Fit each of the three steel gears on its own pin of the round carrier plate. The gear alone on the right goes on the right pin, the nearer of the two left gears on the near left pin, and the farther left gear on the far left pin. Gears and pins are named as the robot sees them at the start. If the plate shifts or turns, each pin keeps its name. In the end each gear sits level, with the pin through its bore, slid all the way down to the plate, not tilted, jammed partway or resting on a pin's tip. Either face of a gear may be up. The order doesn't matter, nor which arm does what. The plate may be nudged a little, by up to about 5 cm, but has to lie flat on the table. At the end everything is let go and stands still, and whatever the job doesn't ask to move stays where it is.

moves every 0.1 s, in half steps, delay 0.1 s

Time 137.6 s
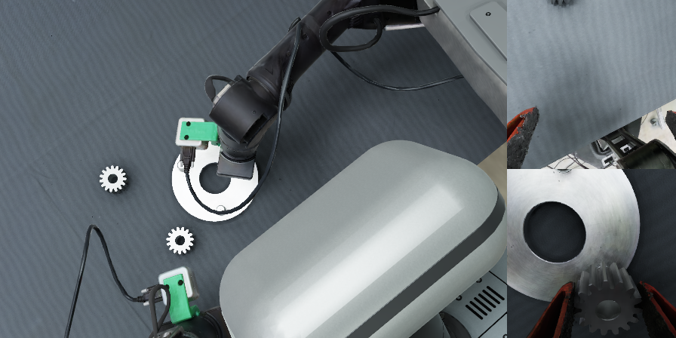C580 R496747302493600501512500599042 L489738243519593530591472530093

R502504497
R502504497
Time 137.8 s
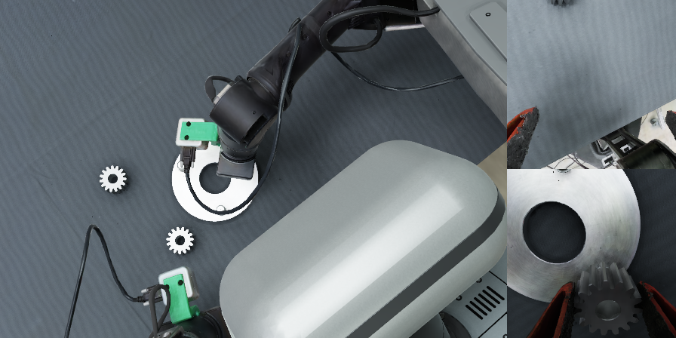C580 R496747302493600501512500599042 L489738243519593530591472530093

hold
hold
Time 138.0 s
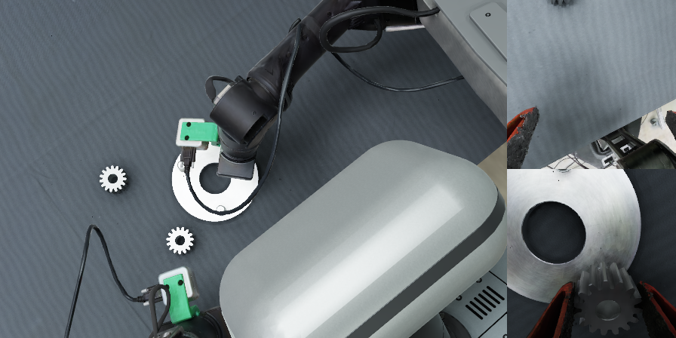C580 R496747301493600501512500599042 L489738243519593530591472530093

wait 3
R500508500
R500514500
R499516502
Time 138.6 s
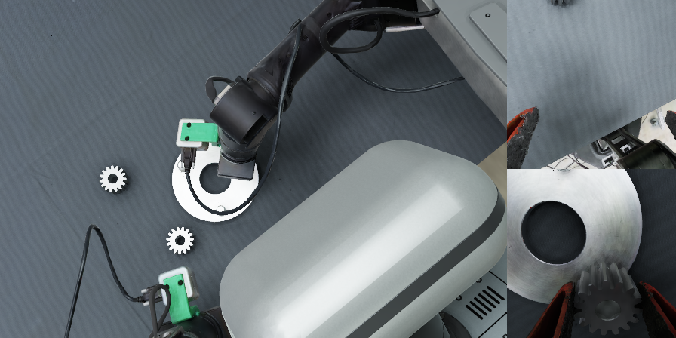C580 R496748301493600501511500599042 L489738243519593530591472530093

R499516502
R500514500
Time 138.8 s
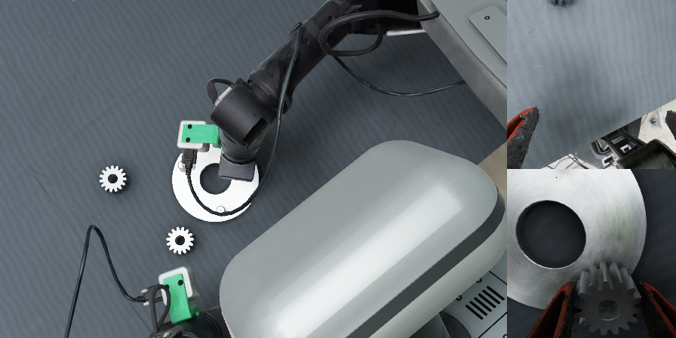C580 R496750301493600501511500599042 L489738243519593530591472530093

R500510500
R500504500500500500528
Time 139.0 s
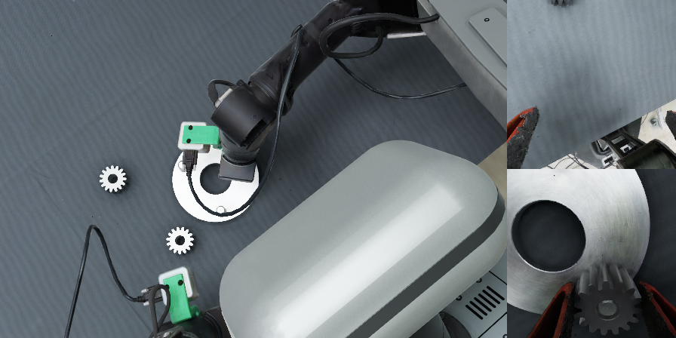C580 R496751301493600501511500599042 L489738243519593530591472530093

R499502502500500500528
R499502502500500500520
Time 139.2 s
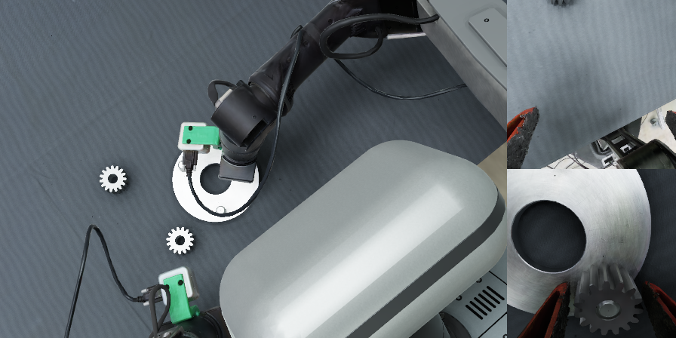C580 R496751301493600501511500599057 L489738243519593530591472530093

hold
hold
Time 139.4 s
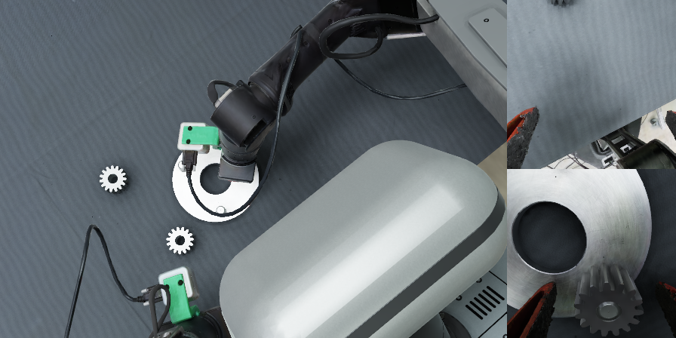C580 R496751301493600501511500599068 L489738243519593530591472530093

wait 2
R499488502
R499476502
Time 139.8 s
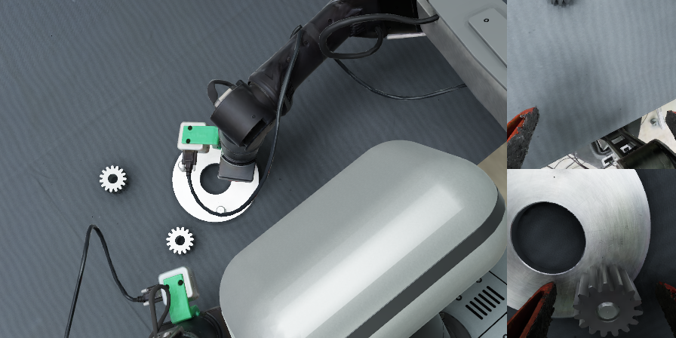C580 R496751301493600501511500599068 L489738243519593530591472530093

R503452505 L494496508499510507494
R508434506 L486490514497518513494
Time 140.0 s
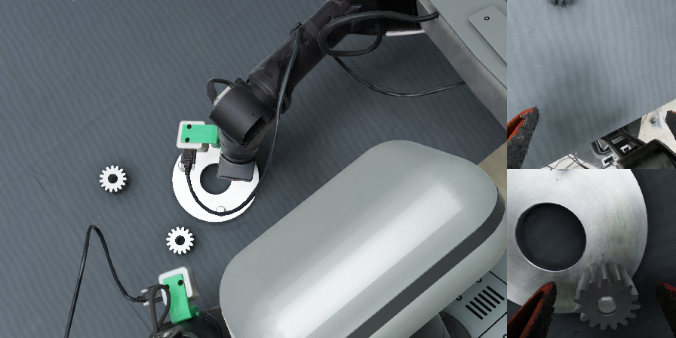C580 R496749301493600500511501599068 L489738243519594529592472529092

R541436532 L468484544500522516490
R576446558 L452484567500524516493
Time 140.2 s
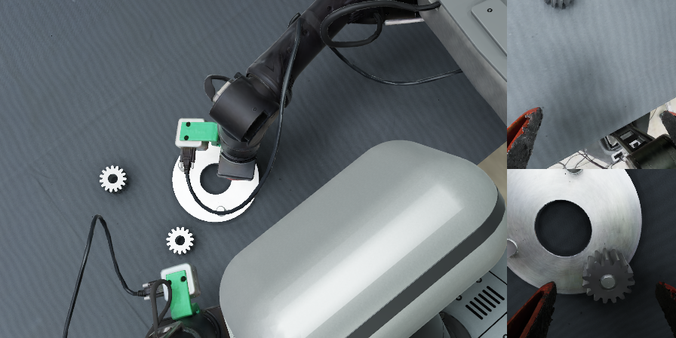C580 R497742301493600499510501599068 L487737244517595526595477522086

R608464580 L436488584501522518491
R617476588 L432490592501520518494
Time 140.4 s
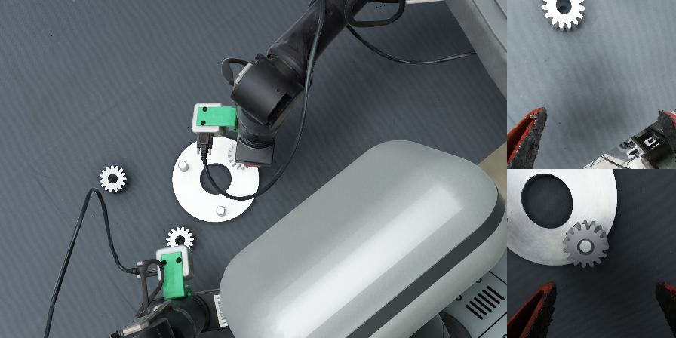C580 R505737306493600500509501600068 L482736250514596524597482514080

R617486585 L444498583502520517491
R610490580501506498500 L454506574502522517493
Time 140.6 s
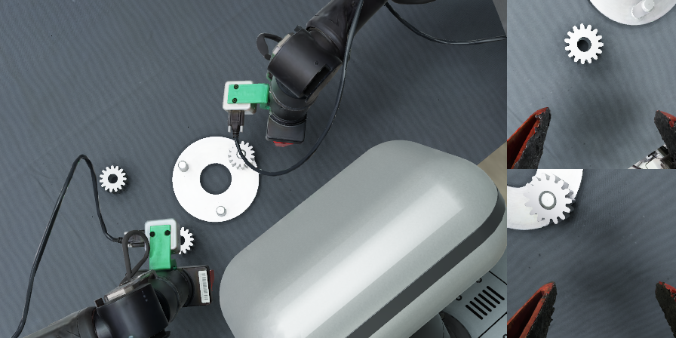C580 R515736314493600500509501600068 L476736258510597523599489506075

R593494563501506498500 L481524546499522514495
R576494552 L502536527499520514500
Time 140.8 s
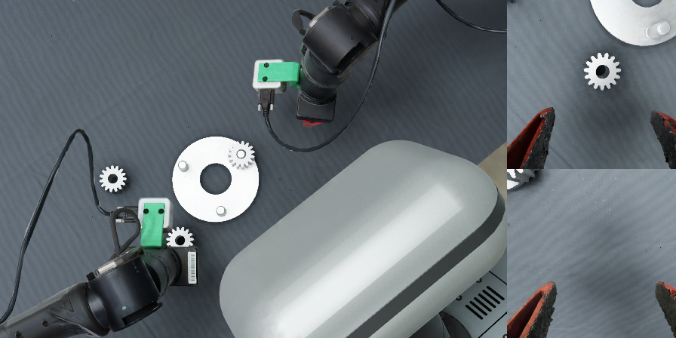C580 R525735321493600501510500600068 L471737264506597522600495498070

R552496534 L511532512498514509500
R534498522 L516526502496506502500
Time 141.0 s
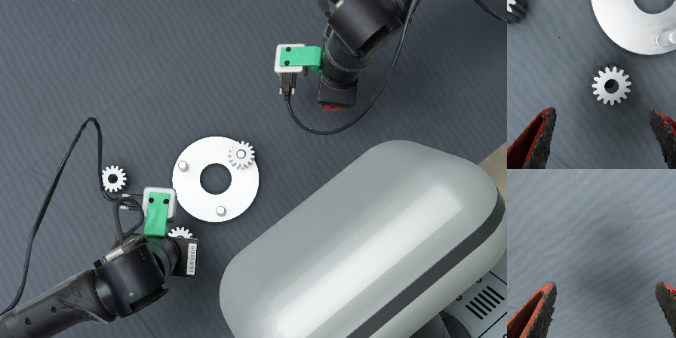C580 R531734326493600501511500599068 L471740266502597522600499491069

R517498508 L506514502
R507498501 L503506500
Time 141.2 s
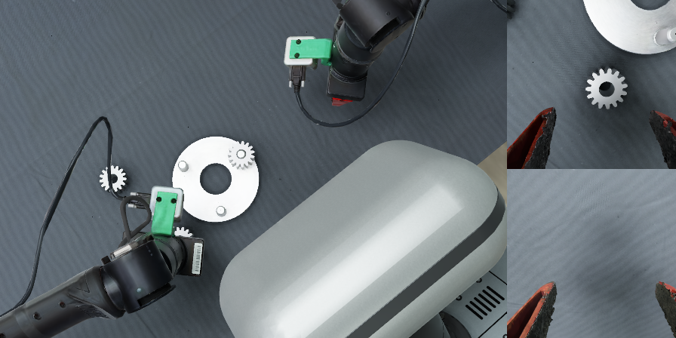C580 R534734327493600501512499599068 L472742267502598521599500490069

R504498498
hold
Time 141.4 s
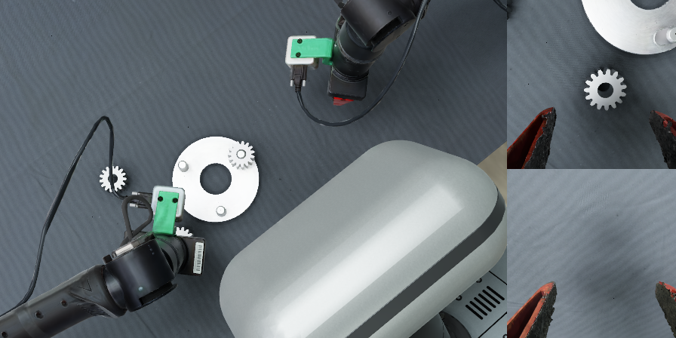C580 R534734327493600501512500599068 L472742267502598521599500490069

hold
hold
hold
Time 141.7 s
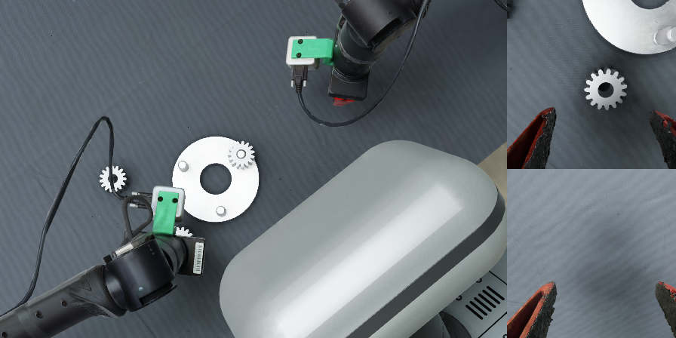C580 R534734327493600501512500599068 L472742267502598521599500490069

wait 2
L503512505
L507524511
L511536509
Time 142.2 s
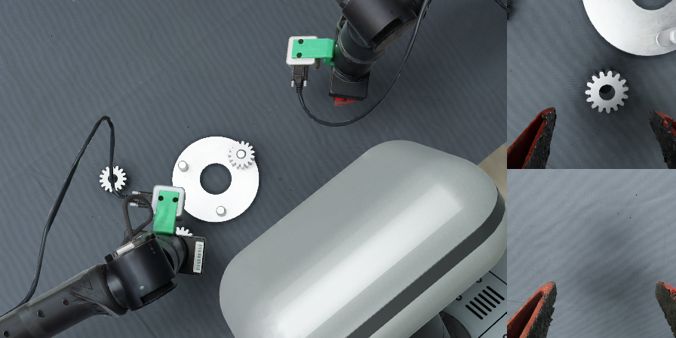C580 R534734327493600501512500599068 L472744267502598521599501490069

L512544507
L510544503
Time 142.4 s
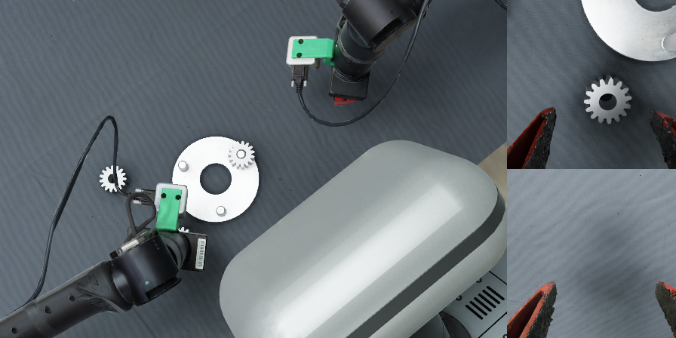C580 R534734327493600501512500599068 L472747269501598521599501490069

L510540503
L508530503
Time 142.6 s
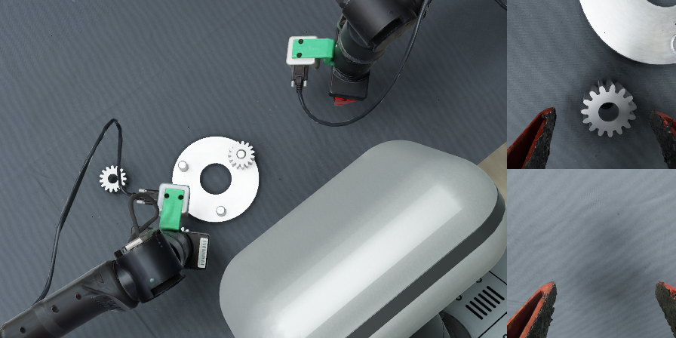C580 R534734327493600501512500599068 L473752269501598521599501490069

L506524505
L505516504
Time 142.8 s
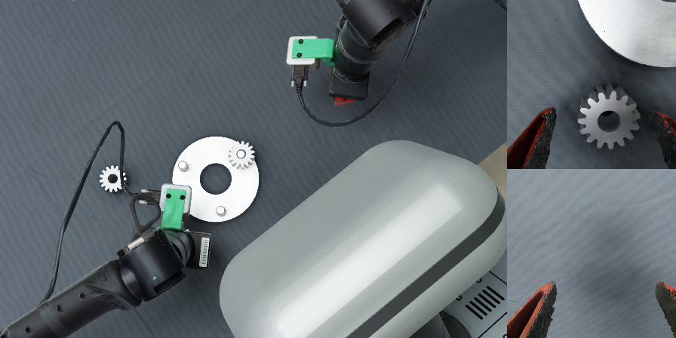C580 R535734327493600501512500599068 L473754269501598520599501490069

L505512504
L505506504501500498460
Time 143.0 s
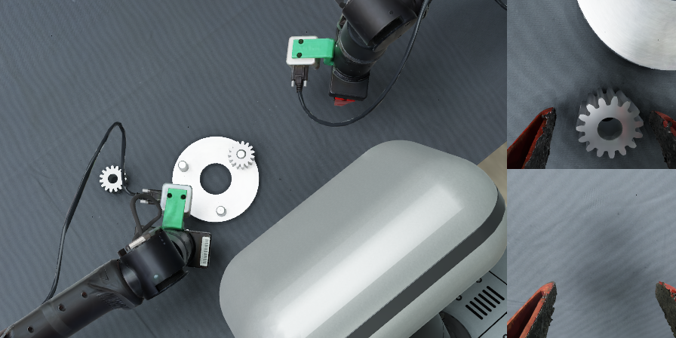C580 R535734327493600501512500599068 L473756269501598520599501490069

L503502502501500498460
L504500501501502498469
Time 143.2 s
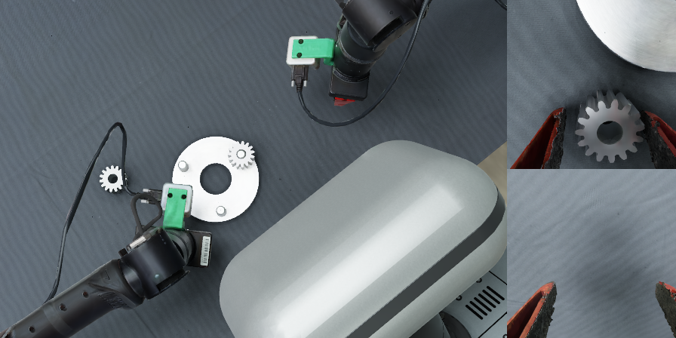C580 R535734327493600501512500599068 L474756270501598520599501490048

L502500501501500498482
L502500501501500498482
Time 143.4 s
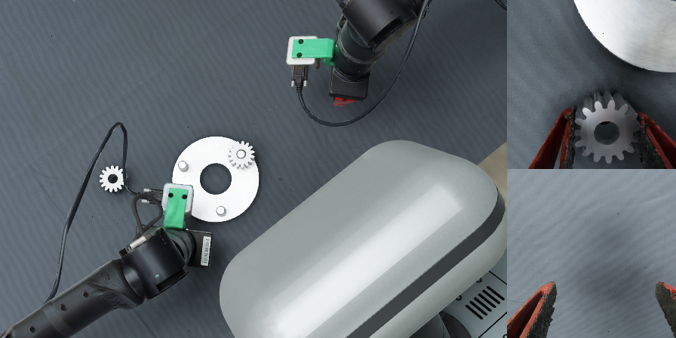C580 R535734327493600501512500599068 L474756270501598520599501489042

L502500501501500498482
L502484501
L502470501
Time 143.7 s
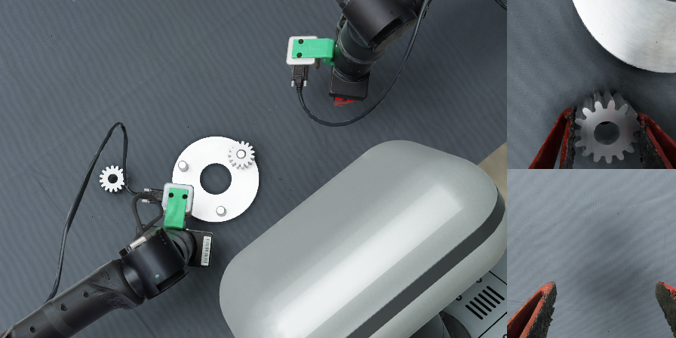C580 R535734327493600501512500599068 L474756270502598521599501489042

L516444505500508500490
L525422517502514504490
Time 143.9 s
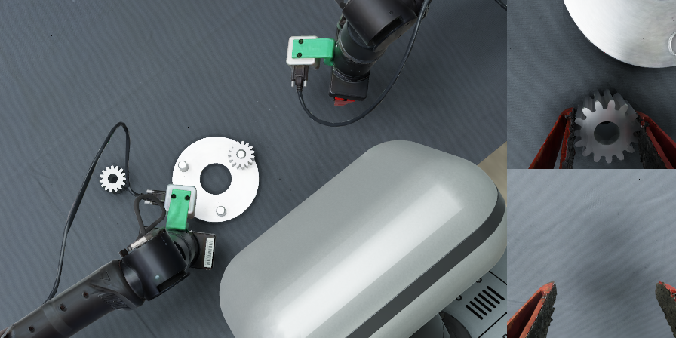C580 R535734327493600501512500599068 L475754269503598519599499489042

L546424529503520502490
L564438535504524501490
